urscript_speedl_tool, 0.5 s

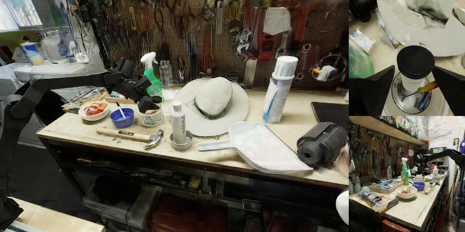R -114 369 656, 69 67 26, 35 1 -94, 65. Camera 452, -4 56 83, 100 8 0

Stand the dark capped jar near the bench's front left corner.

speedl(in_tool([0.001, 0.001, 0.001, 0.00, 0.00, 0.00]), a=5)
rq_move(128)
